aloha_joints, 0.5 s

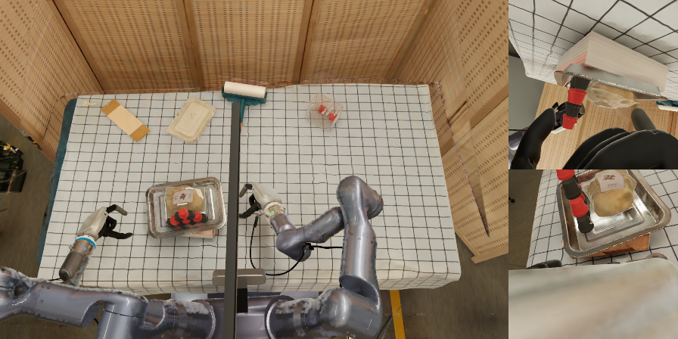R joints 74 -90 12 -115 1 73 -13, 348 5 112, -12 79 -60, 96 -7 -27, 69, tips -2 85 132, -8 141 144, -23 81 103, -33 82 79, -50 83 72. L joints -15 -57 1 -102 71 54 -24, 292 359 111, 25 -86 -44, 90 37 -22, 70, tips 20 81 131, 35 137 144, 35 78 87, 45 82 71, 57 84 57. Camera -50 -23 1322, 40 -1 -92, -1 -100 1
[-0.270, -0.997, 0.014, -1.786, 1.247, 0.940, -0.424, 0.68, 0.020, 0.081, 0.131, 0.035, 0.137, 0.144, 0.035, 0.078, 0.087, 0.045, 0.082, 0.071, 0.057, 0.084, 0.057, 1.291, -1.566, 0.203, -2.005, 0.011, 1.280, -0.227, 0.65, -0.002, 0.085, 0.132, -0.008, 0.141, 0.144, -0.023, 0.081, 0.103, -0.033, 0.082, 0.079, -0.050, 0.083, 0.072]

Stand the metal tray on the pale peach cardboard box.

[-0.267, -0.996, 0.014, -1.782, 1.242, 0.944, -0.425, 0.74, 0.020, 0.082, 0.131, 0.035, 0.137, 0.144, 0.035, 0.078, 0.087, 0.045, 0.082, 0.071, 0.057, 0.084, 0.057, 1.288, -1.565, 0.197, -2.001, 0.019, 1.290, -0.226, 0.72, -0.002, 0.085, 0.132, -0.008, 0.141, 0.144, -0.023, 0.081, 0.103, -0.033, 0.082, 0.079, -0.050, 0.083, 0.072]
